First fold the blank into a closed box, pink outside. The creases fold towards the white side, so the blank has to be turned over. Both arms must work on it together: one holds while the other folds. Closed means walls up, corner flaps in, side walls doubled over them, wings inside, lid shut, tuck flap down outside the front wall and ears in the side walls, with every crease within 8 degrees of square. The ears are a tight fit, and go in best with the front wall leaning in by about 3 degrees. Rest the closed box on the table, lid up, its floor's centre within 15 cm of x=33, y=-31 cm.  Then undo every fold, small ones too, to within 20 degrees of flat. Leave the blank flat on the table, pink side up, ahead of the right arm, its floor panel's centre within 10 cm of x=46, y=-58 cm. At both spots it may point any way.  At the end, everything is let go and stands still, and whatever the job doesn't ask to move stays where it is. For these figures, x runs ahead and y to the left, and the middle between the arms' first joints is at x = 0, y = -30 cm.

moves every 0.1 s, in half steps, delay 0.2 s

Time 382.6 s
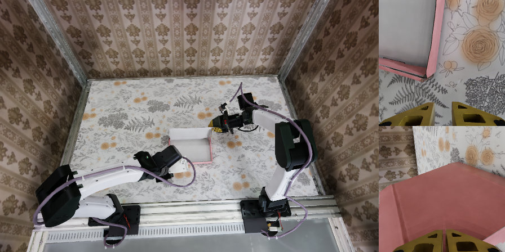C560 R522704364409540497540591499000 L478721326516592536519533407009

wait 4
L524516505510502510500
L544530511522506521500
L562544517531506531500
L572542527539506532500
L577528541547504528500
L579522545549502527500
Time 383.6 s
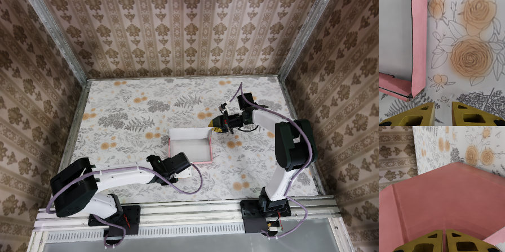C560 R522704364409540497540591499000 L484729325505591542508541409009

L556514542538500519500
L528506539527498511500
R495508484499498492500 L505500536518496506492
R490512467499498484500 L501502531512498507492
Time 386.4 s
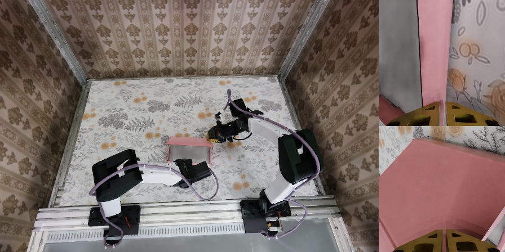C560 R520710353424565497565576500000 L494733334496580560500560420000

L446460459
L431462475502496494500
L415470476
L410478477
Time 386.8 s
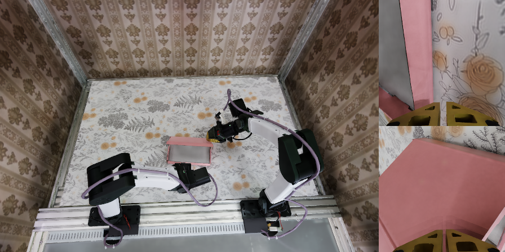C560 R520710353424565497565576500000 L490729327497580560499560420000

L417482477
R498514489500500490500 L438486489498496483500
R497528478502500481500 L457492500493494467500
R496540472502500471500 L466500505488494456500
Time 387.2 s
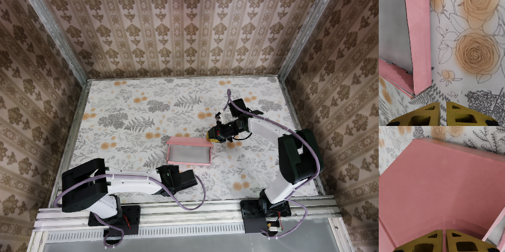C560 R520711352424565496565576500000 L479726324498580560500560420000

R498544476504502465500 L485500504485498446500
R500544487505504466500 L503498502485502441514
R504548491505506466500 L509498502484504438508
R507534500505506476500 L514494501485506434507
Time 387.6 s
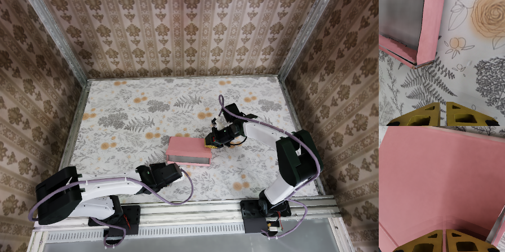C560 R518717346435576494576565503000 L470726326508583556517554417003

R508520509504506485500 L516494499485508434500
R506510515503506492500 L518490499488510433507
R505508514504504495500 L523488500489510432506
R503506512 L524484498492512431508
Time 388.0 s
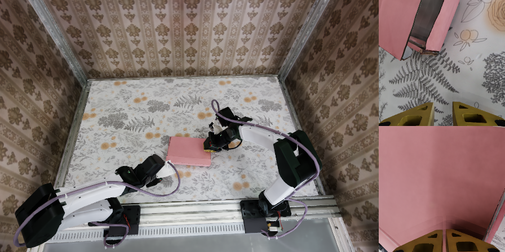C560 R519720344442581495581558502000 L465727328526583550535540415012

R503506512 L526480499493514430505
R502504511 L532476497499516444500
R500504510 L535472497501518448506
R498502509 L534468498504518448506
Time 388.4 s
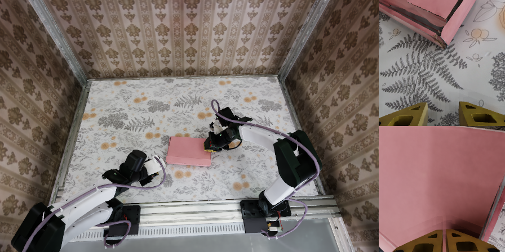C560 R519721345443582496582557502000 L462729329544577546549522416020

R497502508 L524472501503514450500
R498502506 L520472500503512450505
R498500506 L522472497504514448505
R498500503 L520472497505514451500
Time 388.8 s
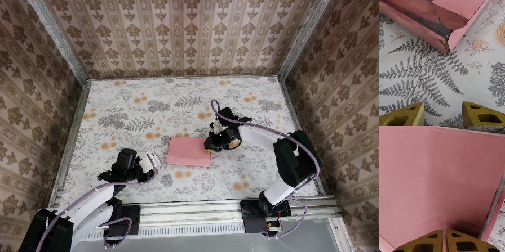C560 R519721345443582497582557502000 L463728330557570544553509416027

R498498503 L523476492506516462506
R498496503 L528472493512518471506
R499496502 L529472492513518480500
R499496502 L522476494515514484500
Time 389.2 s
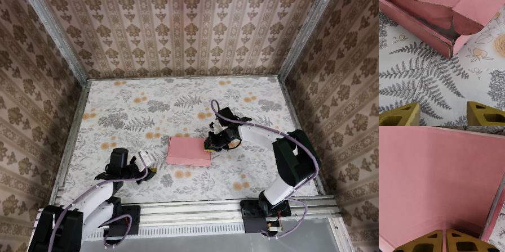C560 R519722345443582497582557502000 L462728330567562541554498416035

R499496502 L518482493512512487500
R499496502 L516484492511510488500
R497496500 L512484494510508490505
L508484499508506493505
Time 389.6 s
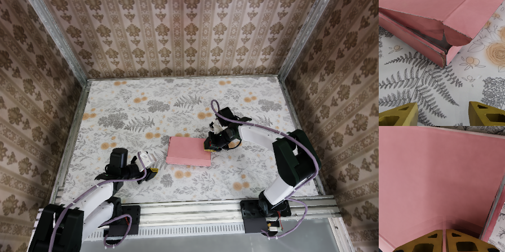C560 R519721346443582497582557502000 L464727330570559540551498414035

L506486502508504496500
L503494502
hold
hold
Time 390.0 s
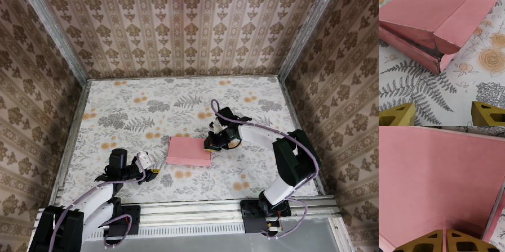C560 R519721346443582497582557502000 L465725330573555541549499413040

L500504497
L500504497
hold
hold
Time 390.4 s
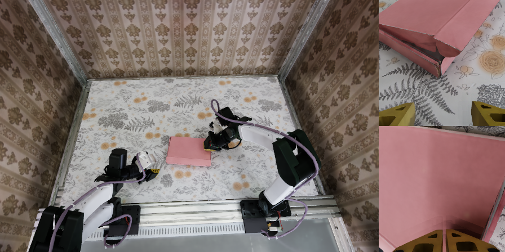C560 R519721346443582497582557502000 L465725330573554541549500413040

hold
R500492500 L501476488
R500486500 L505448476497496500500
R501482498 L508430466496496502500
R491488516498506493500 L515454474499492514500
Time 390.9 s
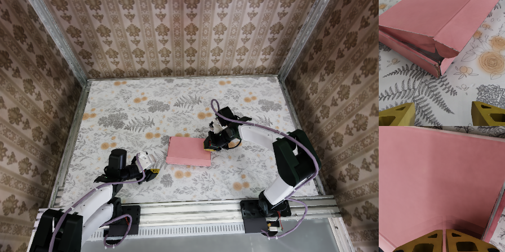C560 R519721346443582497582557503000 L466723329574553542549502413040

R477496533495510486500 L516488482501486528500
R469504554496514479500 L516516492505482539493
R467520553494516475500 L508512509517474543493
R474528548492518471500 L505498526530470543500
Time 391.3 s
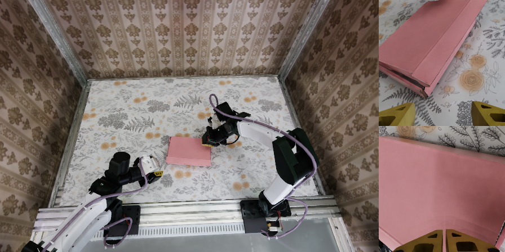C560 R514717353444583501583556501000 L472715322573555542541514410037

R478528546491520468500 L505488536536468542500
R491530528492516474500 L506480542540468540500
R507538508493510480500 L512468547546468535500
R518544489494508485500 L519458547550470530500
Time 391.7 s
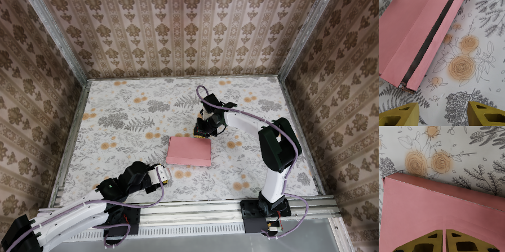C560 R506718364452588505588548495000 L476720319557566549535534413033

R517548488494504488500 L523454545552472527500
R515544486493504490500 L527450543552472524500
R512540487494502491500 L530448540552474524500
R511534488496502492500 L531450536552476524500
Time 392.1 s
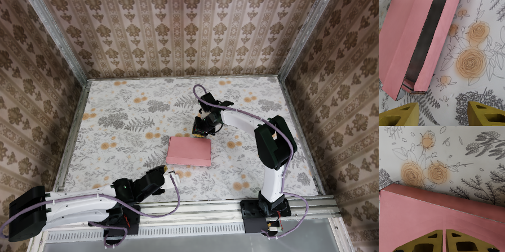C560 R507720364455589504589545493000 L479721320543567561527555421033

R511532488496502492500 L531450531552478524500
R511530488495502494500 L532456527551480526500
R511530488495500494500 L530458523551480529500
R508526489496500495500 L532460521551482529500
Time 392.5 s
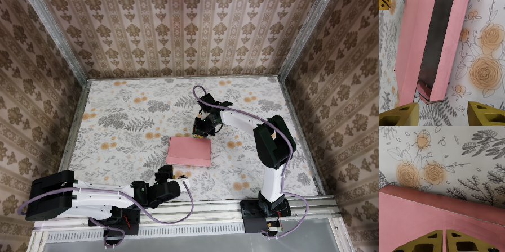C560 R508722363456590504589544492000 L484720322528558577515576437033

R505516494 L530462517551484531500
R501506498 L526464515551486536500
L523466512551486539500
L512474527541488531500
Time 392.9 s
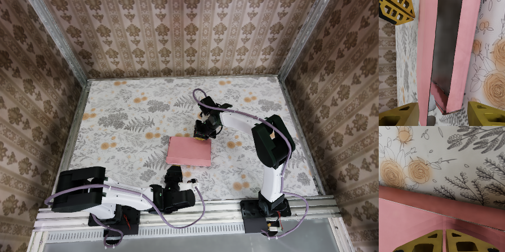C560 R509725362458591502590542491000 L491718323517546587505588453033

L500482540530490523500
L493486545522492514500
L493492545517492508500
L493500540514494508500
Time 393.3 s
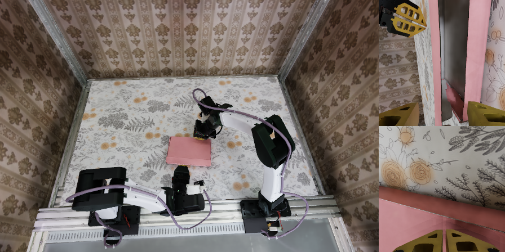C560 R509725362458591503590542491000 L495716326512537592496593463033

L494500528512494507500
L496502522511494506500
L497504520508496506500
L493508522508494506500
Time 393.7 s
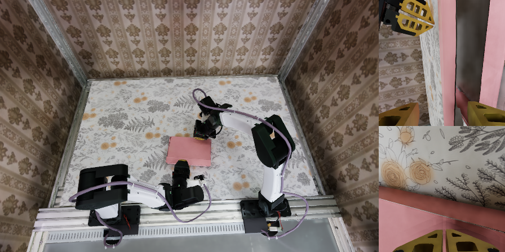C560 R509725362458591503590542491000 L494716330511534593496594466033

L492510524507494508500
L495510524505496506500
L494508518504496505500
L493508512504496505500
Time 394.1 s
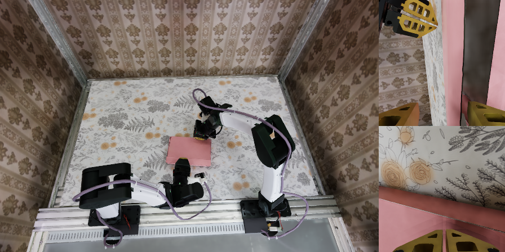C560 R509725362458591503590542491000 L495716333511533594495595468033

L494508508504496505500
L494508505504496505500
L491510506504496505500
L489510504502494507500
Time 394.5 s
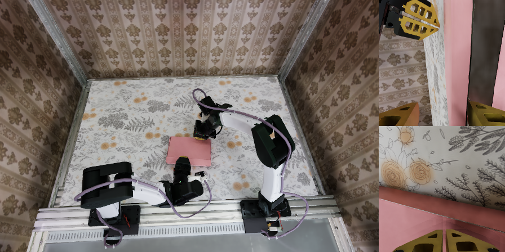C560 R509725362458591503590542491000 L495716334512532594496595468033

L489508504502494507500
L492502504502494504500
L492498504503496502500
L493496502
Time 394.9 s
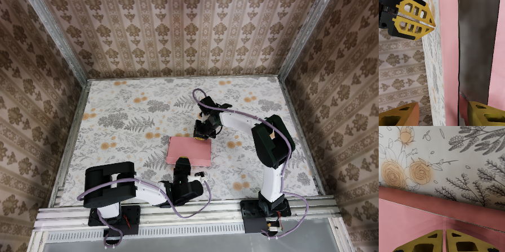C560 R509725362458591503590542491000 L495718334511533594494595468033

L496496502
hold
hold
hold
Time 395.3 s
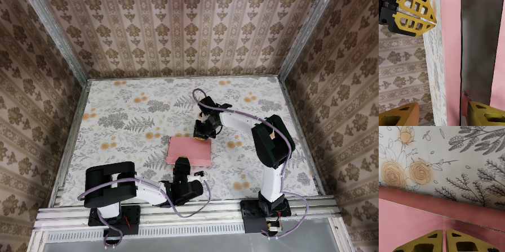C560 R509725362458591503590542491000 L494717335509532594494595469033

hold
L500502500500500500467
L500502500500500500467
L500502500500500500487
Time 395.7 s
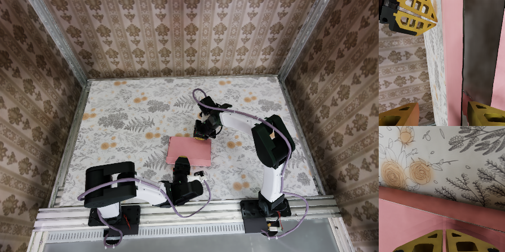C560 R509725362458591503590542491000 L494717335509531595494595469014

hold
hold
hold
hold
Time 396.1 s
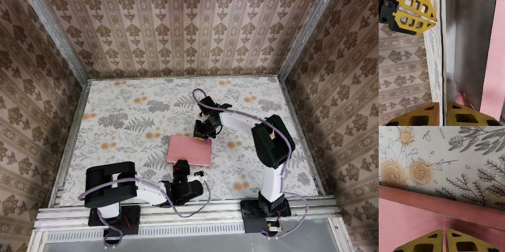C560 R509725362458591503590542491000 L494718335508531595493595469001

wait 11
L501498498492500501500
L501498498484500501500
L503496500476500502500
L504490501471500498500
L503488500470500497500
L502490497468502499500
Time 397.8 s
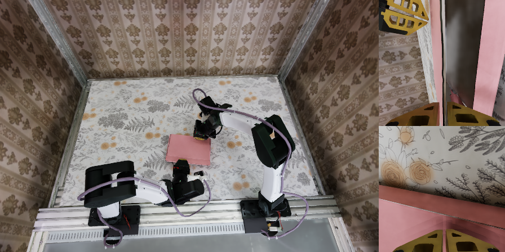C560 R509725362458591503590542491000 L494719335507538592491592462001

L502492494467502500500
L502490494466502499500
L500488493466502499500
L502488491466502499500
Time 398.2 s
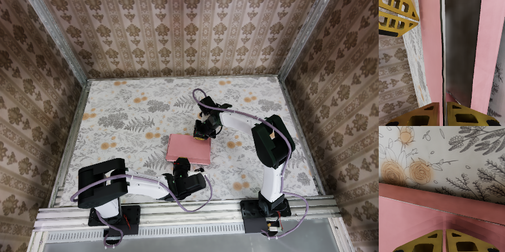C560 R509725362458591503590542491000 L494719336506551586490586450001

L502488491466502499500
L502486491466500499500
L500492487474500498500
L499498484482502497500
